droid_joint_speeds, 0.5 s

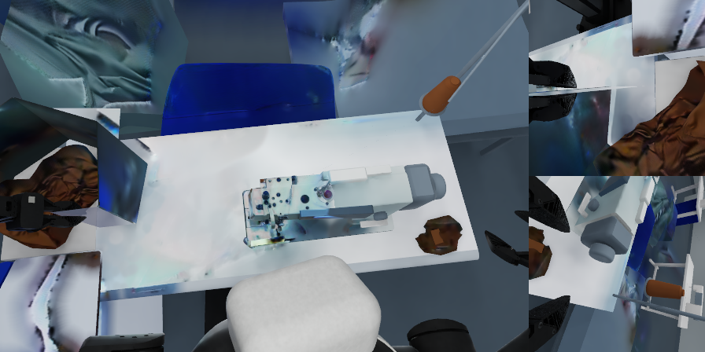R joints 18 -23 -66 -109 5 27 95, 278 -559 246, 72 38 -58, 48 -88 3, 92. L joints -2 111 -40 -86 -138 30 55, 325 502 224, 10 -43 -89, 99 6 8, 5. Camera 148 33 1091, 30 -1 -95, -3 -100 0

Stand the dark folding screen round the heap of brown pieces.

[0.00, 0.00, 0.00, 0.00, 0.00, 0.00, 0.00, 0.00, 0.02, -0.04, 0.02, 0.02, -0.03, -0.01, -0.01, 1.00]
